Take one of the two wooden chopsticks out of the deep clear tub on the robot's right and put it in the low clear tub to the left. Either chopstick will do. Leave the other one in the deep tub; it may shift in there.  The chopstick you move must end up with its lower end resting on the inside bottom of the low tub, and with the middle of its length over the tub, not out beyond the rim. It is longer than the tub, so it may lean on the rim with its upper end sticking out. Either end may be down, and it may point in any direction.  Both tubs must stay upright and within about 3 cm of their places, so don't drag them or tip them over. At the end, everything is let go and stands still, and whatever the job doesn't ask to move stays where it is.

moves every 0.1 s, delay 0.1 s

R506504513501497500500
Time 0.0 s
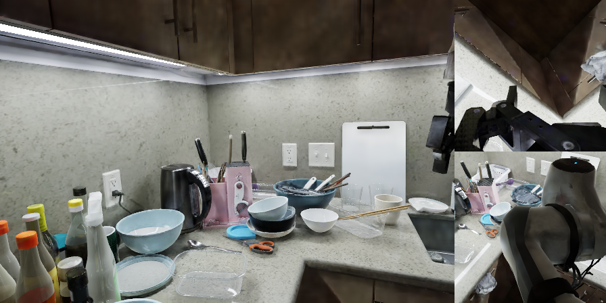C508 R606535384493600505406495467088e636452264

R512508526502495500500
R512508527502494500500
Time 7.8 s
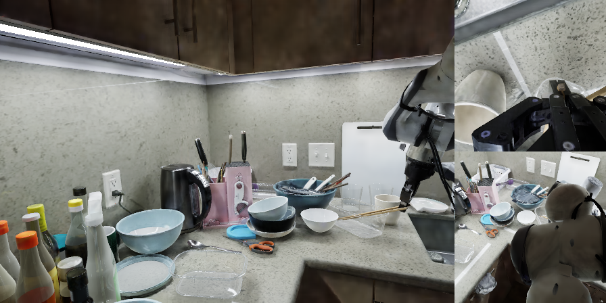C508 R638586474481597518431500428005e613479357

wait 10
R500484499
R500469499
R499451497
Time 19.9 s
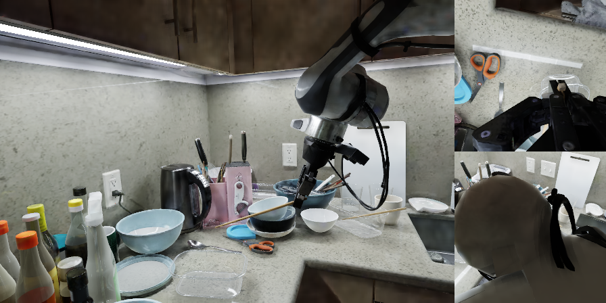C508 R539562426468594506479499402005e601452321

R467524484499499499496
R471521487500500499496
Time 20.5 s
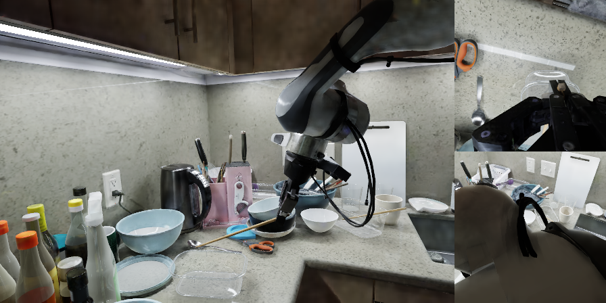C508 R528570420468595504485500401005e596455323

R484512493
R486510495500502501496
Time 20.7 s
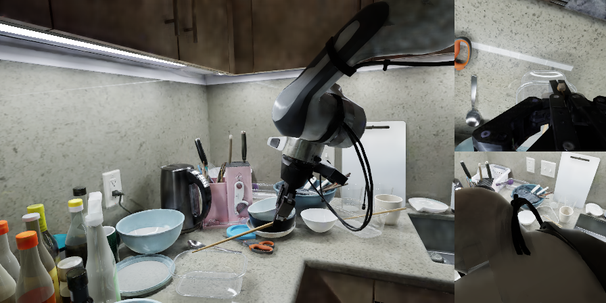C508 R525572418469595504487499401005e595455323

R488508497
R489508497
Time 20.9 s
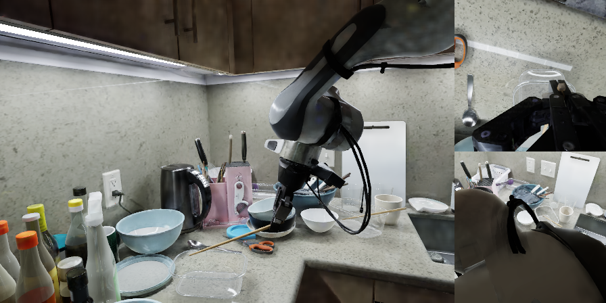C508 R524573417469595504487500401005e594456324

R489508497
R489508496
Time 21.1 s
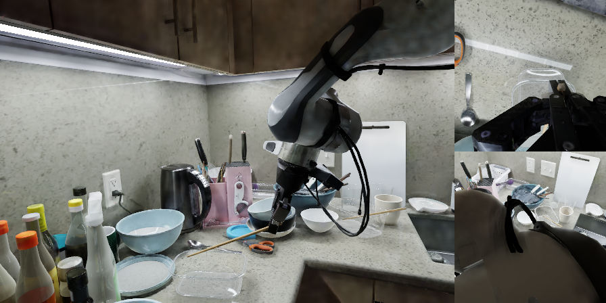C508 R523573417468595504487500401005e594456324

R491507497
R493505498
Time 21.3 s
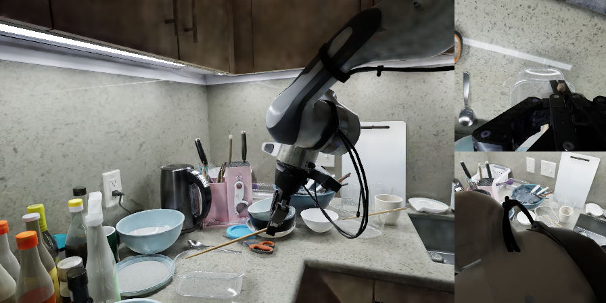C508 R522574417468595504488500401005e593456324

R495503499
R496502500
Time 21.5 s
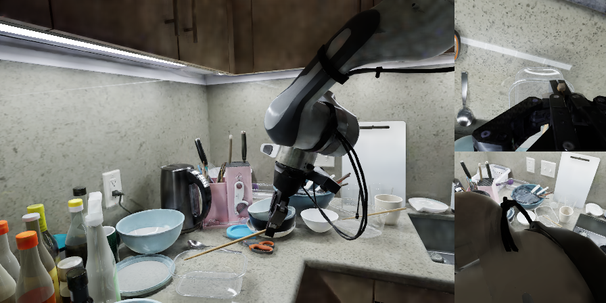C508 R521575416468595504488500401005e593456324

R496502500
R497502500
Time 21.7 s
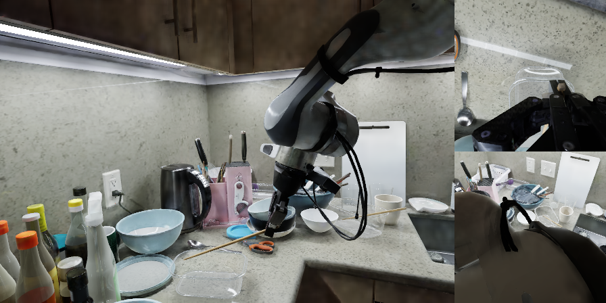C508 R521575416468595504487500401005e593456324

R499502500
hold
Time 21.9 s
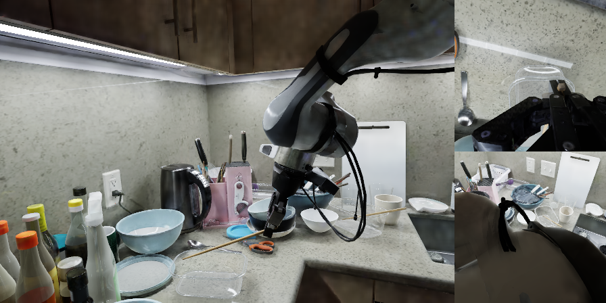C508 R520575416468595504486499401005e593456324

hold
hold
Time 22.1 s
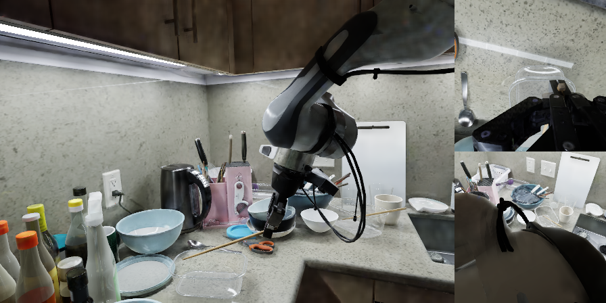C508 R520575416468595504485499401005e592457324

hold
hold
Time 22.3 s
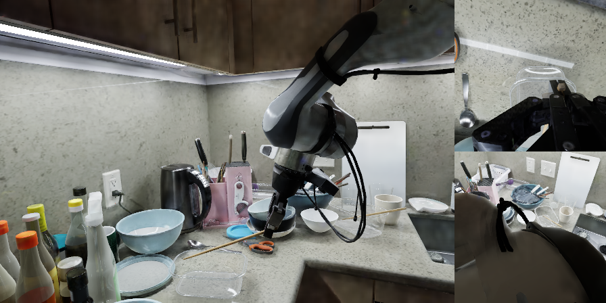C508 R520575416468595504484499401005e592457324

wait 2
R498511500
R497522501
R497522501
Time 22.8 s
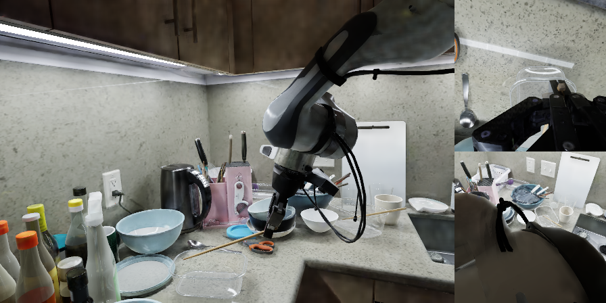C508 R520576416468595504484499401004e592457325

R497527501500498501496
R496525501500497501496
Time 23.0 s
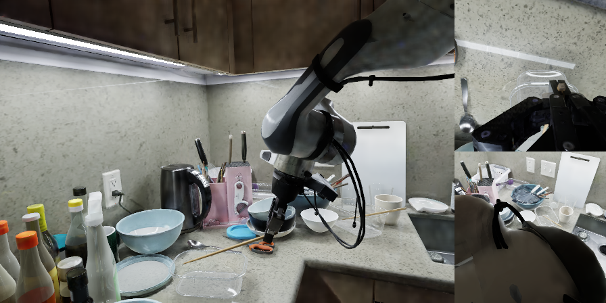C508 R520580416468595504483499402004e591458326

R496523502501497501496
R497520503501497501496
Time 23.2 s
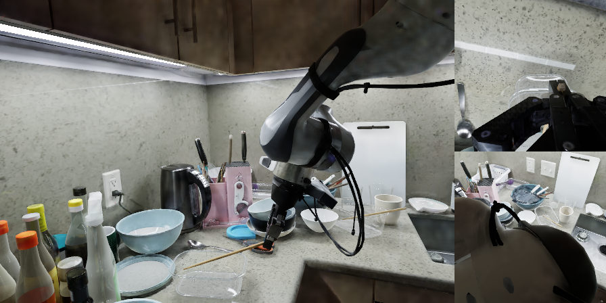C508 R519583416468595504483498402004e589459327

R497516504501497502496
R497512504501497502496
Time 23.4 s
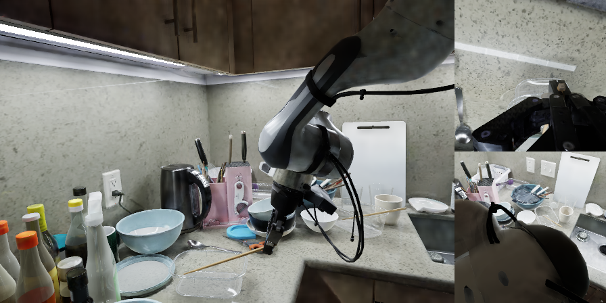C508 R519586416468595504482499402004e588460328

R498510504501497502496
R498509504501496501496
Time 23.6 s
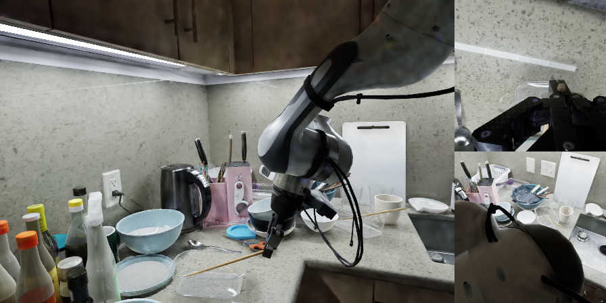C508 R519588416468595504482499402004e587461329

R498509504501496501496
R498510504501497501496
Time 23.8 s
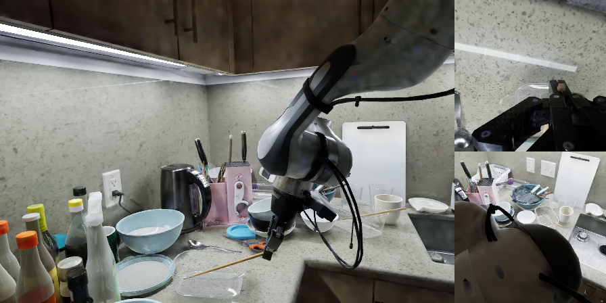C508 R519590416468595505483499402004e587462330

R498507504501497502496
R498505504500497502496
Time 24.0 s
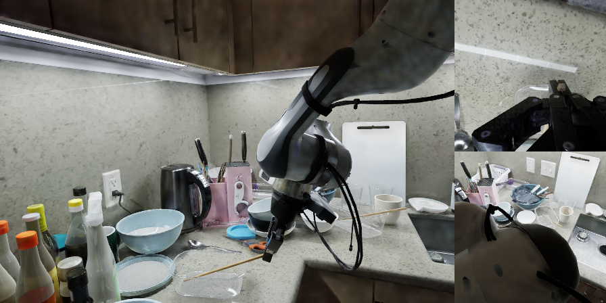C508 R519591416468595505483499402004e587462330

R498502503500497501496
R499501503500497501496
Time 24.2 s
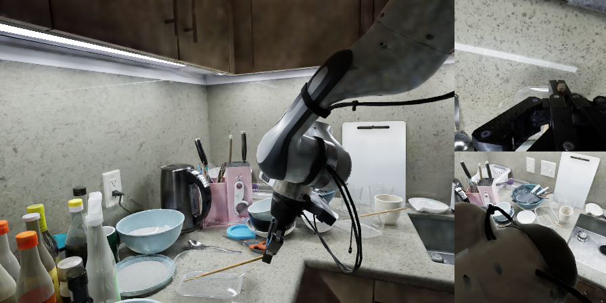C508 R519592416468595505483499402004e586463331

R499501502500497501496
R499501502500497501496
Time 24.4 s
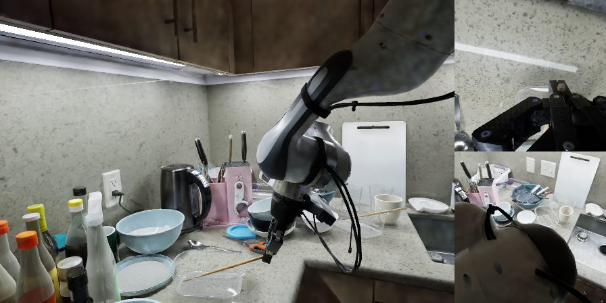C508 R519592416468595505483499402004e586463331

R499501502500497501496
hold
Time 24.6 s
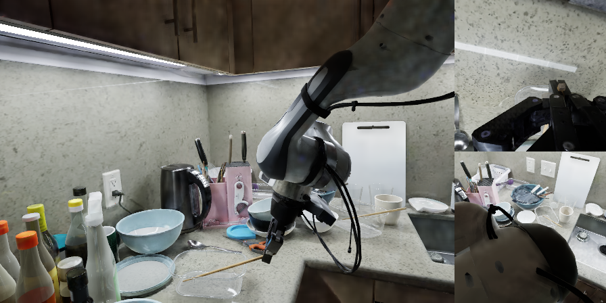C508 R519592417467594505484499401004e587463331

hold
hold
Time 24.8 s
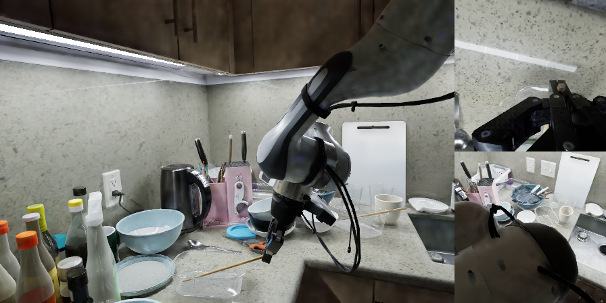C508 R519592417467594504485499401004e587463332

hold
R500499498
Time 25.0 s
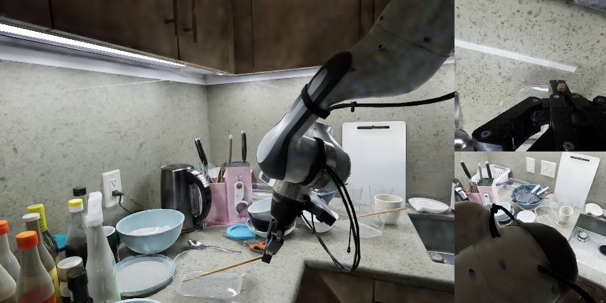C508 R519592417467594504485499401004e587463332

hold
hold
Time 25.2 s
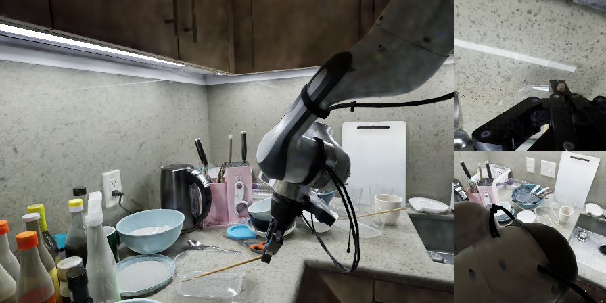C508 R518592417467594504486499401004e587463332

hold
hold
hold
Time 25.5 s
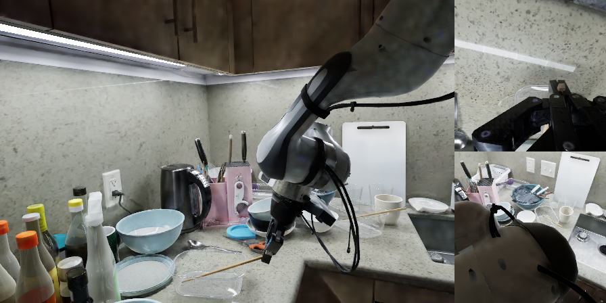C508 R518592417467594504486499401004e587463332

hold
R501499500500500500522
R501499500500500500522
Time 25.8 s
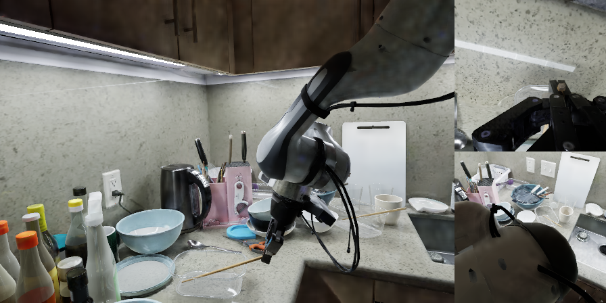C508 R518592417467594504486499401005e587463332

R501499500500500500519
R501499500500500500509
